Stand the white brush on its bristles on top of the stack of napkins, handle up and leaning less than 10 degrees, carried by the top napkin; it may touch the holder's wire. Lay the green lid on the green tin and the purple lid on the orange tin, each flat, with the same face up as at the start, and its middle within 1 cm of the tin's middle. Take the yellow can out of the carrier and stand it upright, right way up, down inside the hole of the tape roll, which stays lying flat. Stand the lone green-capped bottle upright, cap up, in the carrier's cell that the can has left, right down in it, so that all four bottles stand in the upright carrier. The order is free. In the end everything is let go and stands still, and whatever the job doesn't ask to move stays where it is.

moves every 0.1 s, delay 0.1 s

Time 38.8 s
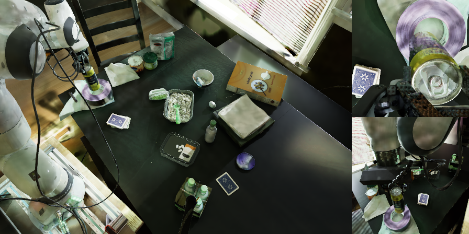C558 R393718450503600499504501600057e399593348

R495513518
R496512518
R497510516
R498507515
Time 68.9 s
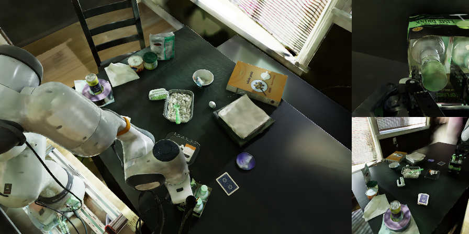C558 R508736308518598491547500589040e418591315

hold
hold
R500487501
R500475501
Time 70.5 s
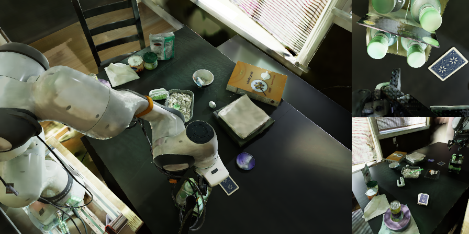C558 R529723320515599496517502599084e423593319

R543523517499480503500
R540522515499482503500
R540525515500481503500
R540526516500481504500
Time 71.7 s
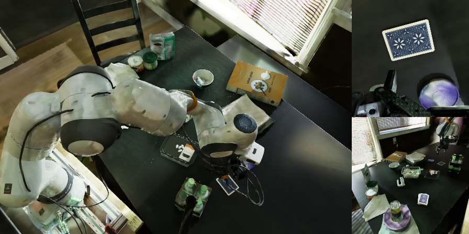C558 R556742340506600499463503593088e452616326

R539532514500481502500
R537531511500482502500
R538533511499481502500
R537533509499482502500
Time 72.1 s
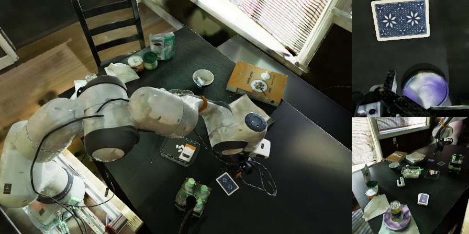C558 R564749347503600501448500585088e459627327

R535531507499483501500
R530526503499487500500
R526523499499490500500
R523520497499492500500
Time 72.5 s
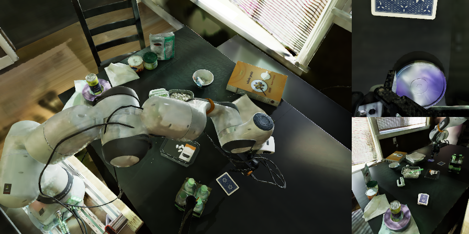C558 R570757352500600501436499577088e465639329

R520517496499493499500
R518515495499494499500
R516514494499495499500
R515512494499496499500
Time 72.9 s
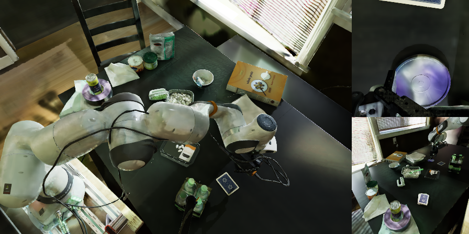C558 R574761354499600501432498573088e467647329

R514512494499496499500
R513512494499496499500
R512511493498497498500
R511508492498497498500
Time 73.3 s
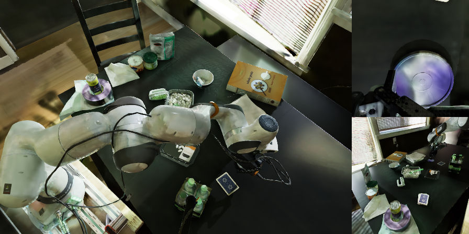C558 R575764355498600502430498571088e468652330

R509506491498498498500
R508504491
R507503491
R506503491
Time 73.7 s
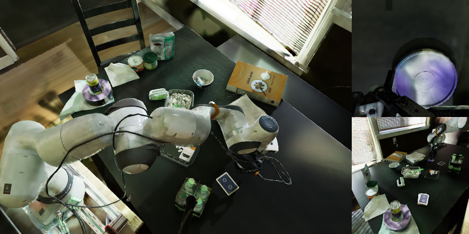C558 R576765355499600501430498571088e469654330

R505503493
R503502495
R502501497
hold
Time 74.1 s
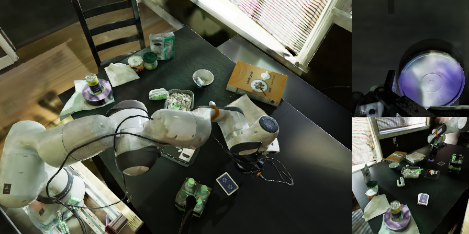C558 R578766353500600500429500570088e469655329

hold
hold
hold
hold
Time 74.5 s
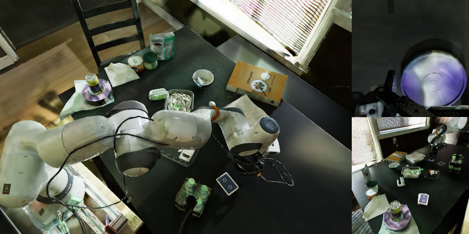C558 R578766353500600500429500570088e469655329

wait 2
R497509499
R494516499
R494517499
R496519500
R499518500
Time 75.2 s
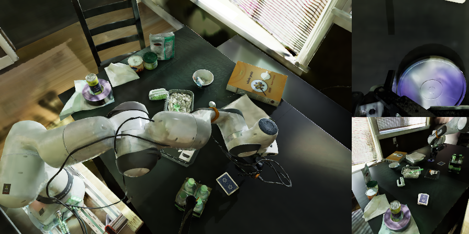C558 R576769353499600500429499570088e469657329

R501513500
R503511501
R504509501
R505507501
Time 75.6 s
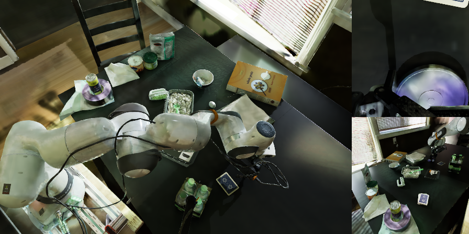C558 R575773352498600500429499570088e470658329

R506506501
R508505503
R510503505
R512503507
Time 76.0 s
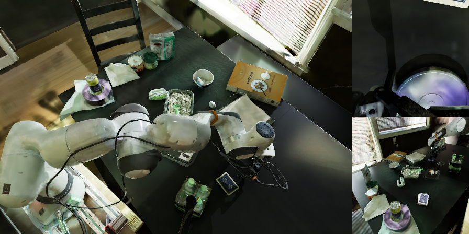C558 R575774352498600500429499570088e470660329

R511502508
R508502507
R505502505
R503502503
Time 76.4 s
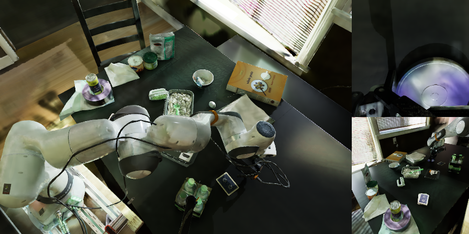C558 R578774354500600500429500570088e470662329

R502501502
R501501502
R501500502
hold
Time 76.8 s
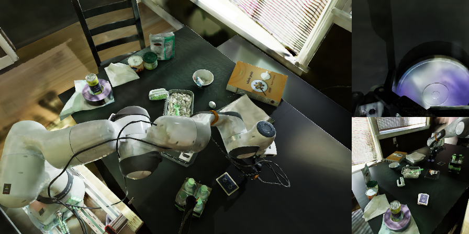C558 R578775354500600501429500570088e470664330

hold
hold
hold
hold
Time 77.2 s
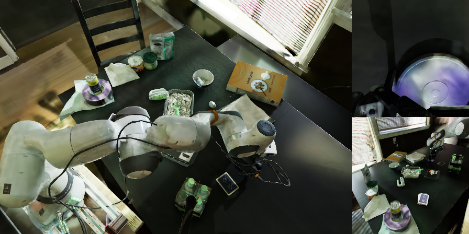C558 R579775355500600500428500570088e470664330

hold
hold
hold
hold
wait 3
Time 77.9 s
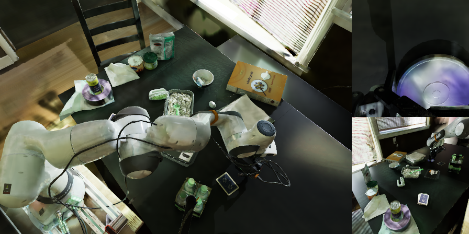C558 R579775355500600500429500570088e470664330

hold
hold
R499500500500500500488
R499500500500500500488
R499500500500500500489
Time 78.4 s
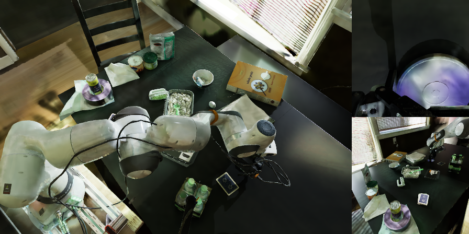C558 R579775355500600500429500570087e470664330

R498501499500500501490
R498501499500500501490
R499500499501500500490
hold
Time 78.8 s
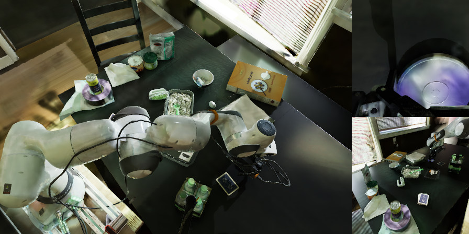C558 R578774355500600500429500570086e470664330

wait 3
R498490499
R496480499
R483462502501498500490
R470446505501496500490
R459446512501495501490
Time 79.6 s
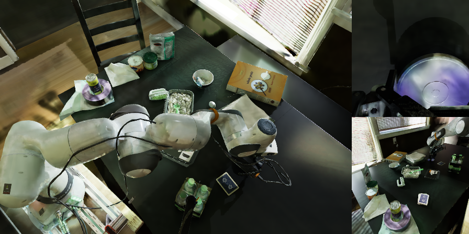C558 R578772354500600500429500570086e470662330

R451452519500494501490
R447461524500494501490
R455474520500495501490
R456481522500495500490
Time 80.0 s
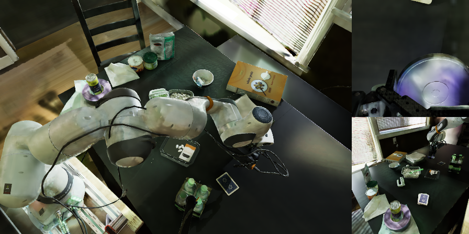C558 R569758359500600500426500567086e465641331

R459484525500496499490
R458485530500496499490
R466486526500496499490
R467485528500496499490
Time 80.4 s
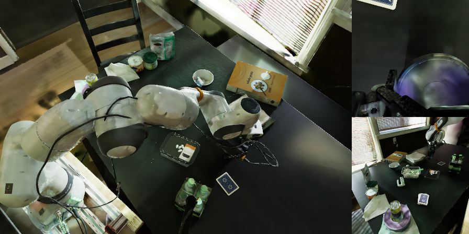C558 R559754366498600501423498564086e461631333

R467486529500496498490
R465486532499496498490
R471488526499497498490
R470488528499496498490
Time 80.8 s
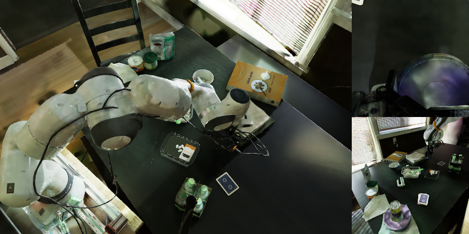C558 R551752374498600501421498562086e457626335

R470488530500496498490
R467488533500496498490
R473489527500496497490
R473488528499496497490
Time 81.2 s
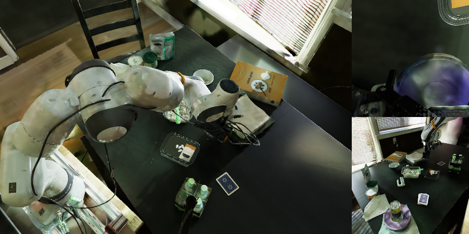C558 R541751384497600501419498559086e453622338

R471488530500496497490
R469488534500496498490
R474489528500496498490
R474489529500496498490
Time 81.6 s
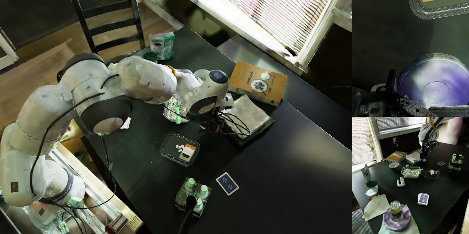C558 R533749393498600500417498556086e450619341

R473489530500496497490
R470489534500496497490
R475490528500496497490
R474489529500496497490
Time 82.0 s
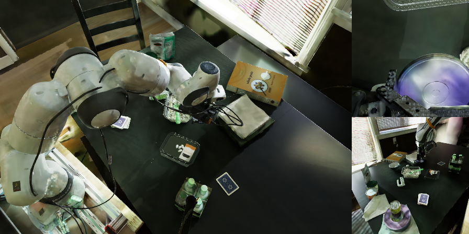C558 R525748402498600500415498553086e447617344

R473489530500496497490
R470489534500496498490
R475490528500497498490
R475489529500496498490
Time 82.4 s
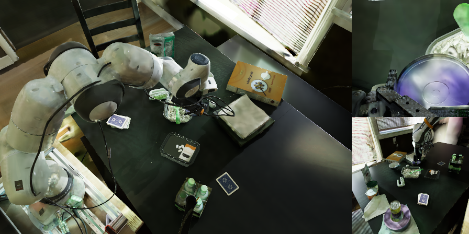C558 R517746411498600500414498550086e444615347

R474489530500496498490
R471489533500496498490
R475490527500496498490
R474489528499496498490
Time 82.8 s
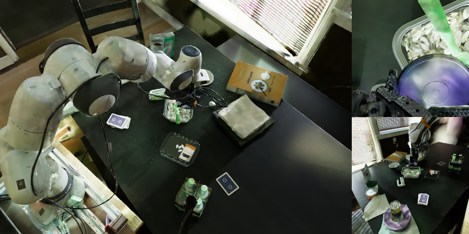C558 R510745420498600501412498548086e441614350

R473489529499496498490
R470488533499496498490
R475489527499497498490
R474489528499496498490
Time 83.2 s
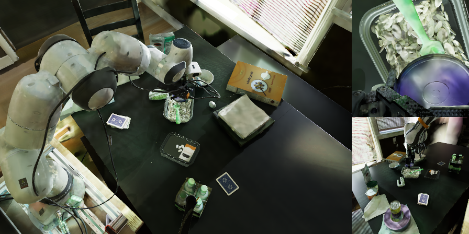C558 R503744428498600501411498545086e439614352

R474489529499496499490
R471488532499496499490
R477489527499497499490
R476488529499496499490
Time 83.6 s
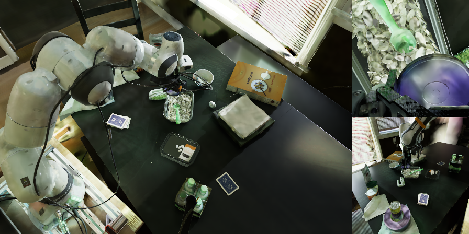C558 R493743438499600501409498541086e436614356

R476488531498496499490
R473488535498496499490
R479489530498497499490
R478491532499496499490
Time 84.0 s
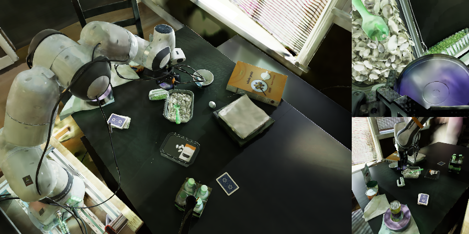C558 R485741446499600501408499538086e433614359

R477492534499496499490
R475493538499496499490
R480495533499497499490
R478496535499497499490
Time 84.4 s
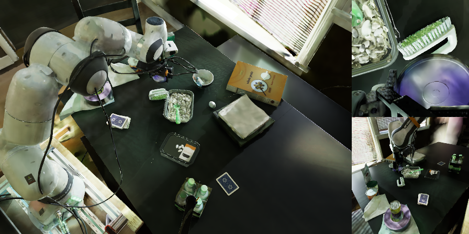C558 R477738454499600501406499535086e430614362

R478496536499496500490
R475496540498496500490
R480496534498497500490
R479497536499497499490
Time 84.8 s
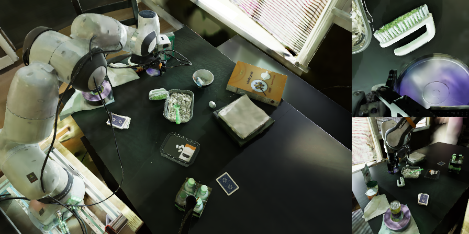C558 R469737463499600501405499532086e428616365

R478497538499496499490
R475496541499496499490
R480497535499497499490
R479497536499497499490
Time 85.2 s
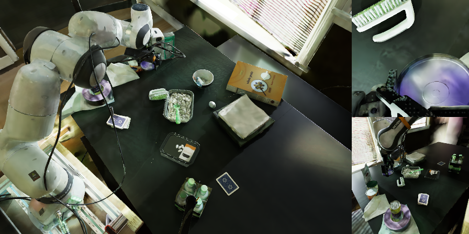C558 R461736472499600501404499529086e426619370

R478497538499497499490
R475496541499496500490
R479497536499497500490
R478498537499497500490
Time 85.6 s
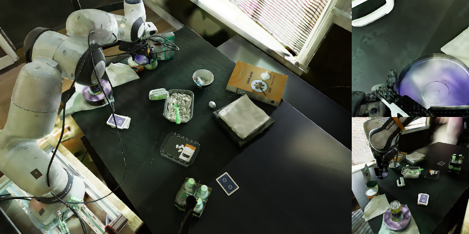C558 R454735481499600501403499525086e423623374

R479499537499497499490
R479499537499497499490
R480500535500497499490
R488500526
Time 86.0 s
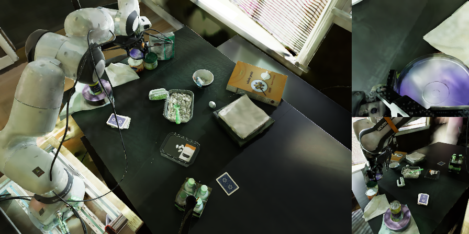C558 R446734489499600500402499522086e421628379

R491501522
R493501519
R493500518
R492500518
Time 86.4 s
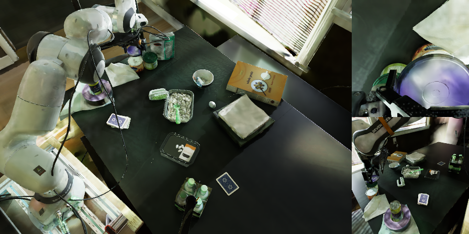C558 R443735494499600501402499521086e419631382

R492500516499499499490
R493500515
R494500514
R494500514
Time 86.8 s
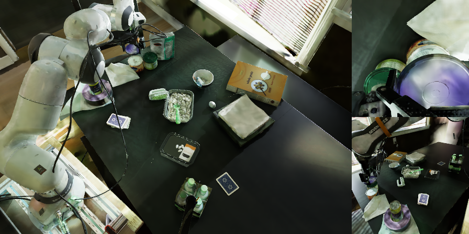C558 R441735497499600501402499520086e418634384

R495500513
R497500510
R499500508
R500499506
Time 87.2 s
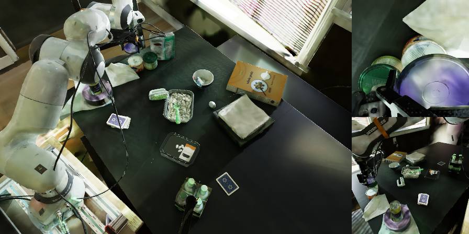C558 R439735499499600501402499520086e417636385

R500499505
R500499505
R499499504
R499500503
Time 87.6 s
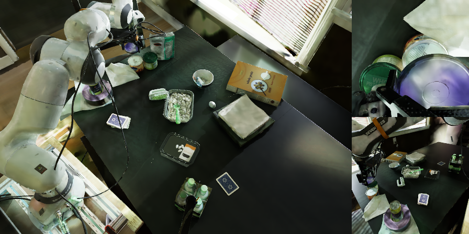C558 R439735500500600500402500520086e417638386

R499501502
hold
hold
hold
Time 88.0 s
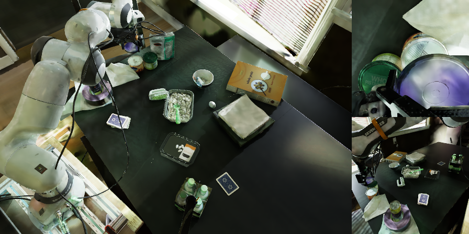C558 R439735501500600500402500520086e417639387

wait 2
R500514499
R499529499
R499537499
R500541501
R501538504
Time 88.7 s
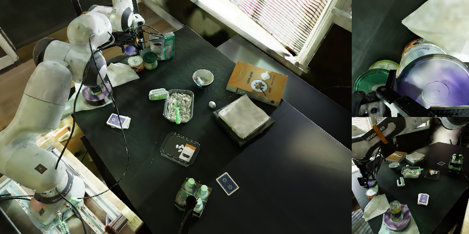C558 R438741499499600498402500520086e417642387

R502532505
R503525506
R503520507503500499490
R504516507503500499490
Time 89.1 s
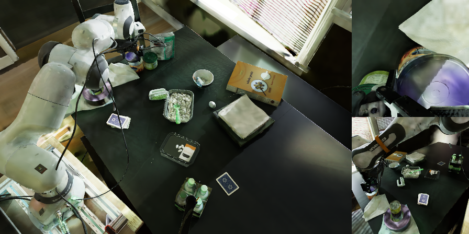C558 R437751499499600497402499520086e418646389

R504510507503500498490
R504509507503500498490
R504509507503500498490
R504508506503500498490
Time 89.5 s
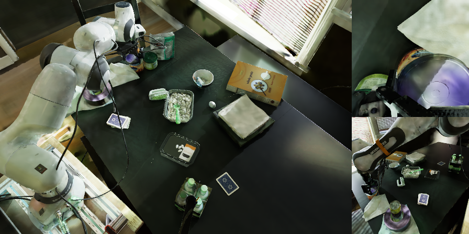C558 R437754499498600498402499520086e418649389

R505510506503500498490
R505511506503500498490
R505510506502500498490
R505507505502500498490
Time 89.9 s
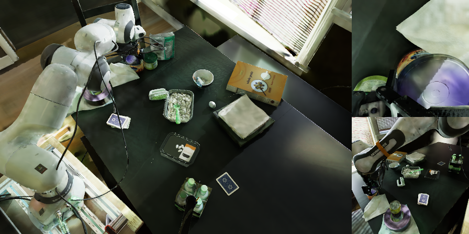C558 R437756499498600498402498520086e418650389

R505505506502500498490
R505503505502500498490
R505502505502500498490
R505502504502500498490
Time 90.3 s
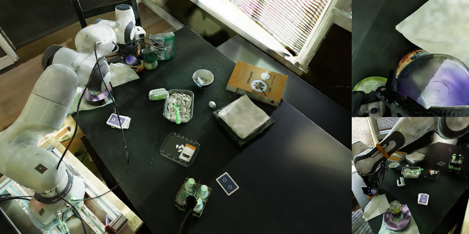C558 R437757499498600498402499520086e418651390

R504502504
R502501503
hold
hold
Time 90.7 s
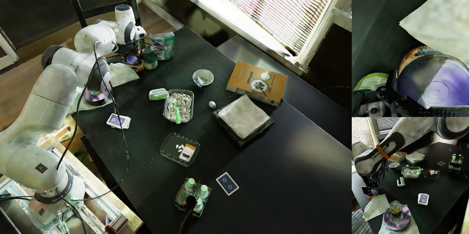C558 R438758500500600499402500520086e417651390

hold
hold
hold
R499500499500500501514
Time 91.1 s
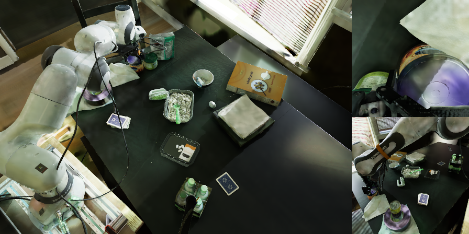C558 R439758501500600500402500520086e417651390

hold
hold
hold
hold
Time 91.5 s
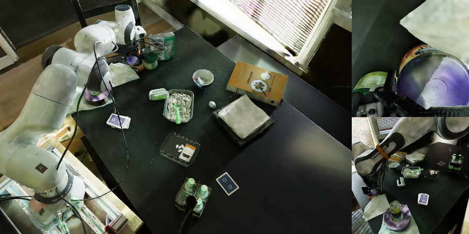C558 R439758501500600500402500520088e417651390

hold
hold
hold
hold
